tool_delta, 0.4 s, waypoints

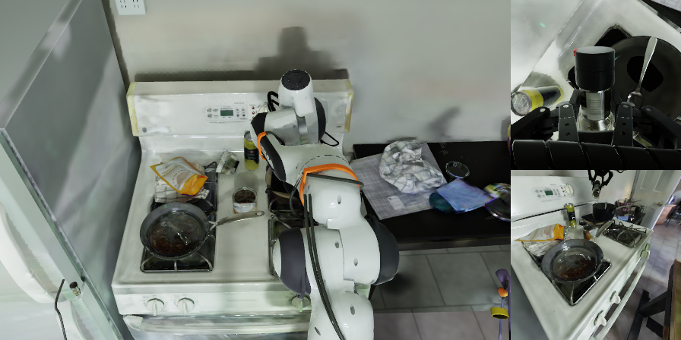R 125 892 977, 10 92 38, 66 23 -72, 41. Camera 1121, 0 72 69, 100 0 0

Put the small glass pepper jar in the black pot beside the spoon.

R515522513502505497459
